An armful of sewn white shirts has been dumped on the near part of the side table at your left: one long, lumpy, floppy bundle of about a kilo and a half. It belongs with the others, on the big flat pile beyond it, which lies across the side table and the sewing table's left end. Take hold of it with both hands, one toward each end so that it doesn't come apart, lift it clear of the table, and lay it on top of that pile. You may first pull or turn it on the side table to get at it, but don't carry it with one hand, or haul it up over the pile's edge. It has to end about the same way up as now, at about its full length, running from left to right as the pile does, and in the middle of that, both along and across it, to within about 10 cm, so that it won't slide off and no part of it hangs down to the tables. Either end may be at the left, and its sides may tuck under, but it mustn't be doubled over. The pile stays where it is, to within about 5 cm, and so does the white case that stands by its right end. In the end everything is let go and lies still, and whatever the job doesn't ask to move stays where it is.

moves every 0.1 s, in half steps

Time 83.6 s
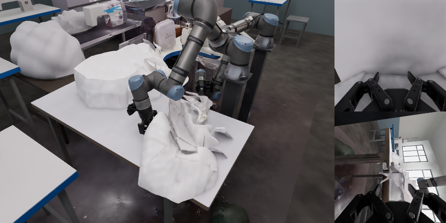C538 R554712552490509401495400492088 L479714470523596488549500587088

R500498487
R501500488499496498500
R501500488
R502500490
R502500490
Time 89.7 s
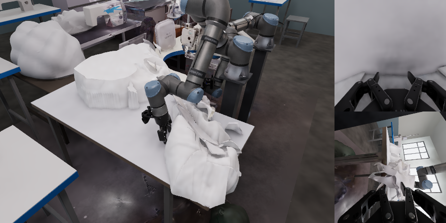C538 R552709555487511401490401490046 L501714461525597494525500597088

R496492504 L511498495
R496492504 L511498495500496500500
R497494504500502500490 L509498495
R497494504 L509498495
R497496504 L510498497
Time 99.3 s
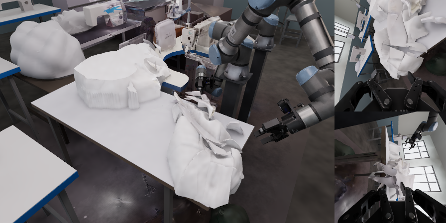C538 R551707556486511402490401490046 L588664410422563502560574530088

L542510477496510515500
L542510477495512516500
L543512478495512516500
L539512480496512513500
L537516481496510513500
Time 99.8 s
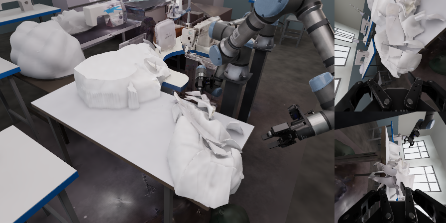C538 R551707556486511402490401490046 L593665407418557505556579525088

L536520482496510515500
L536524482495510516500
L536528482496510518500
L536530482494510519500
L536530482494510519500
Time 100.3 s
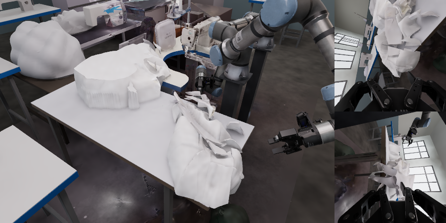C538 R551707556486511402490401490046 L599669404414550509550584520088

L530526485494508514500
L525530487496508513500
L522534491496508513500
L521538492496508513500
L519542493495506516500
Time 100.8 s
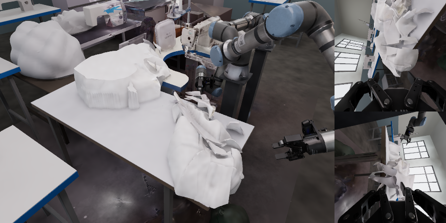C538 R551707556486511402490401490046 L602673403411544511545588516088

L519544493495506516500
L519546493495506516500
L519546493495506516500
L515538495496506513500
L512538496496504513500
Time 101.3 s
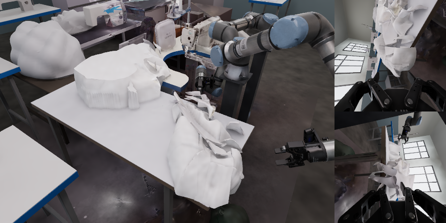C538 R551707556486511402490401490046 L605679401408536513538592511088

L508540498495504512500
L504544500495504512500
L504548500496502513500
L503550501497502513500
L503550501497502513500
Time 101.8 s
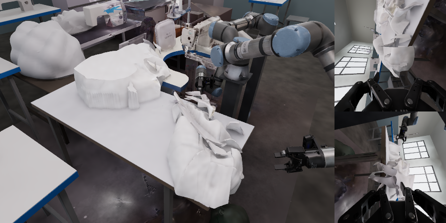C538 R551707556486511402490401490046 L606686401406531514532594509088

L503550501497502513500
L504548503496504513500
L504548503496504513500
L502550504495502512500
L502550504495502512500
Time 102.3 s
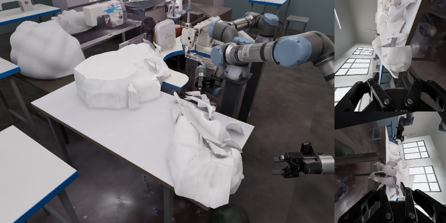C538 R551707556486511402490401490046 L606693402404525515526596506088

L501550502496502511500
L499550503497502513500
L499550503497502513500
L500550504497502513500
L500550504496502511500
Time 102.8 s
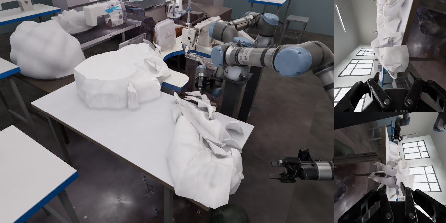C538 R551707556486511402490401490046 L606700402403519515520598504088

L502538504497502508500
L501536502497502508500
L501534502497502508500
L501534502497500508500
L499534503497500508500
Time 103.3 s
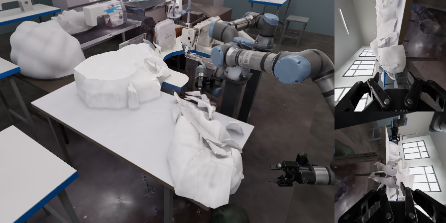C538 R551707556486511402490401490046 L606706402402515516516599502088

L499532503497500508500
L499530503497500508500
L501526502499502507500
L501524502498502505500
L501522502
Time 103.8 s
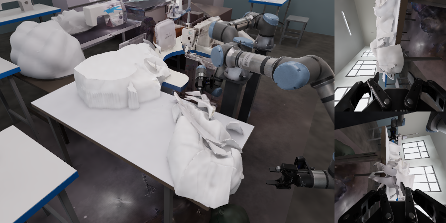C538 R551707556486511402490401490046 L606710402402512516512599501088

L501520502498502505500
L499518503
L499518503
L499516503
L499514503
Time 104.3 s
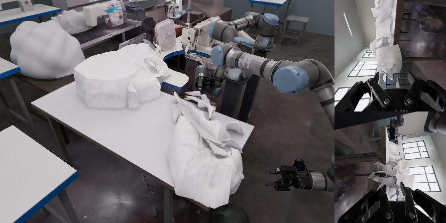C538 R551707556486511402490401490046 L606712403402510517510599500088

L499514503499500503500
L499512503
L499512503
L501510502
L501510502499500503500
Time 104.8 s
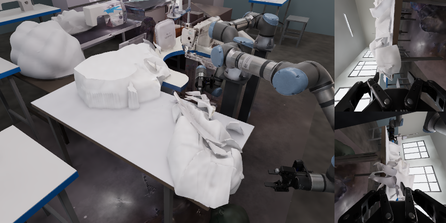C538 R551707556486511402490401490046 L606714403402509517509600500088

L501510502
L501510502
L501510502499500503500
L501510502
L501510502
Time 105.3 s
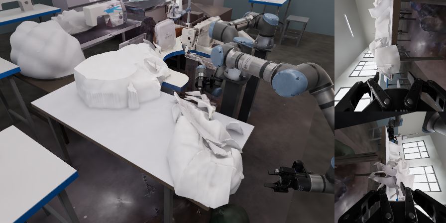C538 R551707556486511402490401490046 L606715403402508517508600499088

L501510502499500503500
L500508500
L500506500
L500504500
hold
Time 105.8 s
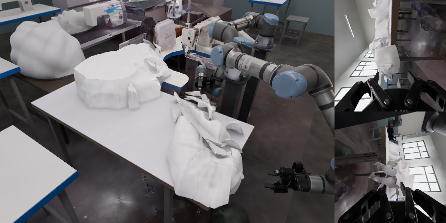C538 R551707556486511402490401490046 L606716403402508517508600499088

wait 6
L490502507502504504500
L480504514502508508500
L472504521502510513500
L463506525503512514500
L468504521502510513500
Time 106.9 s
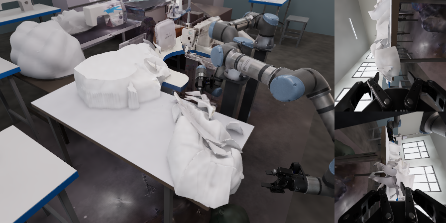C538 R551707556486511402490401490046 L604717405402503520503600500088

L466506522502510513500
L464506522505510513500
L462506526505512513500
L460506527505512515500
L458506528504512516500
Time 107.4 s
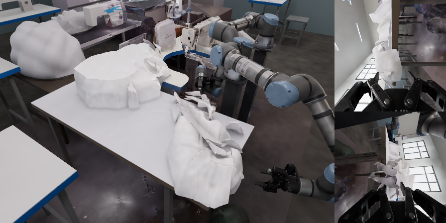C538 R551707556486511402490401490046 L599717408403496524497600502088

L458506528504512516500
L467504523502510513500
L466502522504508512500
L466502522504508512500
L463500523505508513500
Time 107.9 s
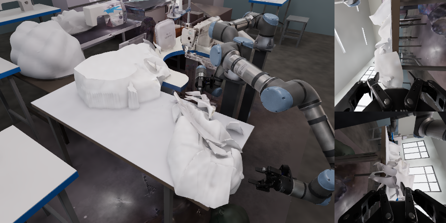C538 R551707556486511402490401490046 L593718412405488529489599504088

L459500525505508515500
L456500524505508515500
L456500524505508515500
L455500523504508512500
L455498523502506508500
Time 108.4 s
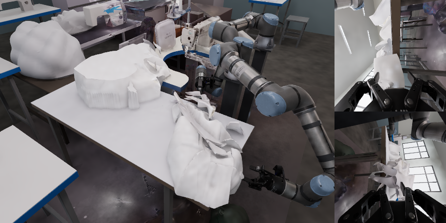C538 R551707556486511402490401490046 L588718415407481532482598507088

L454496521501504506500
L454496521
L466478508499500498500
L479462495496500493500
L492444475494502483500
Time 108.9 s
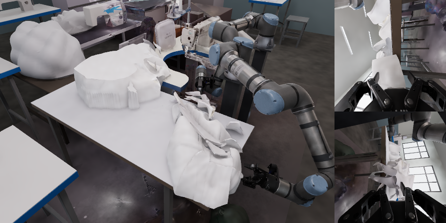C538 R551708556486511402490401490046 L582717418408480533481598507088

L502428459491504473500
L503420449488504468500
L501416444486504464500
L500434455488502472500
L497454468492502479500
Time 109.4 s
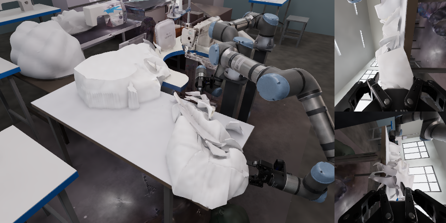C538 R551708556486511402490401490046 L582706411407495536496600502088

L497472481495500489500
L497484490497500495500
L497490495
L498494496
L499494498
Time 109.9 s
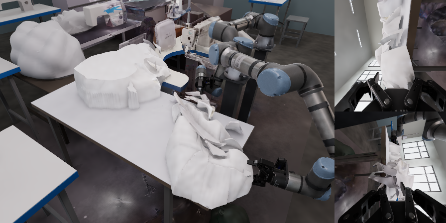C538 R551708556486511402490401490046 L582704409407499536499600501088

hold
hold
hold
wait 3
L497502499
L494502496
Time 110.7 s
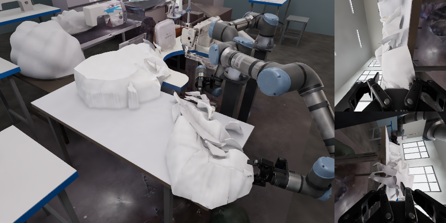C538 R551707556486511402490401490046 L582703409407499536500600501088

L491502496
L490504494
L488504495
L490504494
L491504496
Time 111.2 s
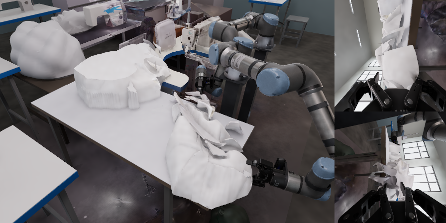C538 R551707556486511402490401490046 L581703408407499536500600500088

L491504496
L491504496
L491504496
L491504496
L491504496
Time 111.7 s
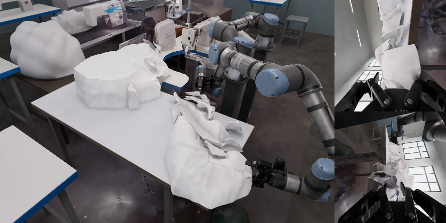C538 R551707556486511402490401490046 L579703407407499536500600500088

L491504496
L491504496
L491504496
L494504496
L495502498500500500460
